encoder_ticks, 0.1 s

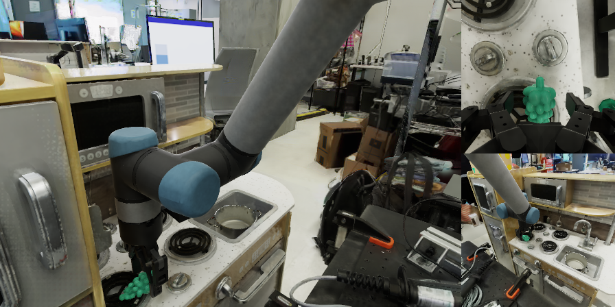R joints -177 -40 98 -148 -90 100, 624 161 114, 0 0 -100, -99 13 0, 67. Camera 231 390 552, 59 -72 -36, -76 -65 4
30,1592,3168,359,1024,3184,67

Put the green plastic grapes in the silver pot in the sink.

30,1604,3163,352,1024,3185,27
